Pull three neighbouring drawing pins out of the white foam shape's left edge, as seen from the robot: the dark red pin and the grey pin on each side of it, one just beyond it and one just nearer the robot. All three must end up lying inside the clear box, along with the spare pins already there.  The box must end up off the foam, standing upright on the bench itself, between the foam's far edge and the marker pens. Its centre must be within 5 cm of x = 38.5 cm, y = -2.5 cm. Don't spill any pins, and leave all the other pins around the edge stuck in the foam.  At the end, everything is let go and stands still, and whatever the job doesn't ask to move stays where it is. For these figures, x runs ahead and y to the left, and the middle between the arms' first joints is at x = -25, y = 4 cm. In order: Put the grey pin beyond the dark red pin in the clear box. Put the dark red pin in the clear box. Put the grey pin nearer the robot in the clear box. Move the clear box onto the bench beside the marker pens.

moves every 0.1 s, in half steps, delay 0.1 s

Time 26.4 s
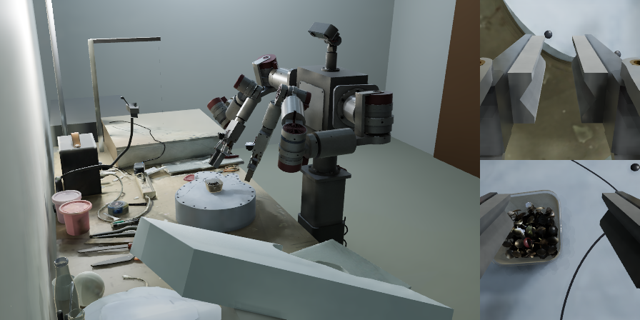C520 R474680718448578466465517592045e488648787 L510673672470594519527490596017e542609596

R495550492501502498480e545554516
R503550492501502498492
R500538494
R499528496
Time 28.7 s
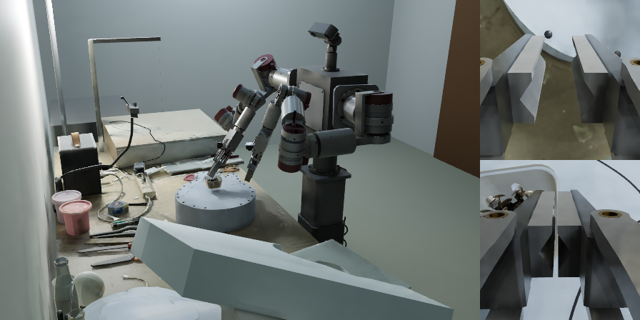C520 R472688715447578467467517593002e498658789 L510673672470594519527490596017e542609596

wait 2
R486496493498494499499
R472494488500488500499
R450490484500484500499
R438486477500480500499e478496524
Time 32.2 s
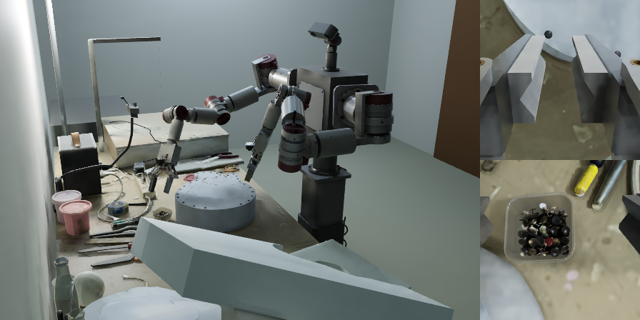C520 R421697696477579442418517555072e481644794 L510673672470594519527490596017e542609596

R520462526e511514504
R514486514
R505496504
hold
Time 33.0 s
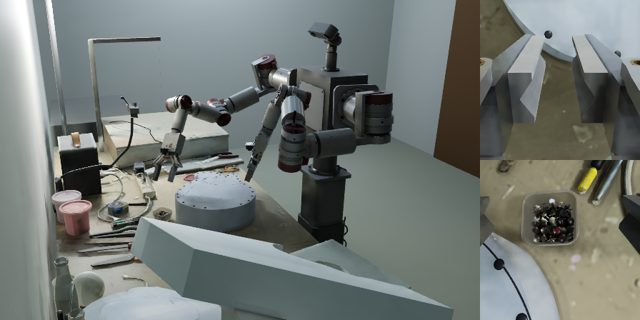C520 R424690700477579443418516555072e482646796 L510673672470594519527490596017e542609596

hold
hold
hold
hold
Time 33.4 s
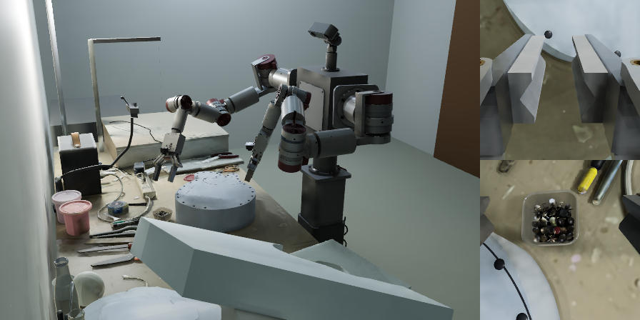C520 R424690700477578443418516555072e482646796 L510673672470594519527490596017e542609596

hold
hold
hold
hold
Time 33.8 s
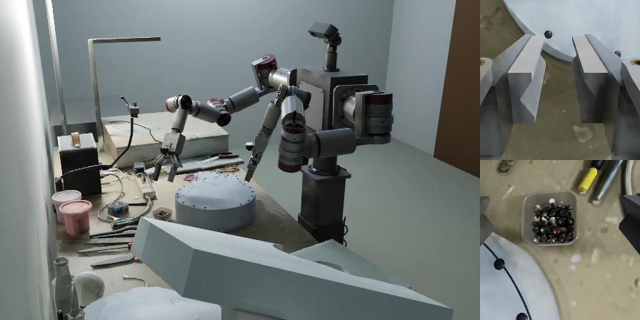C520 R424690700477578443418516555072e482646796 L510673672470594519527490596017e542609596

done
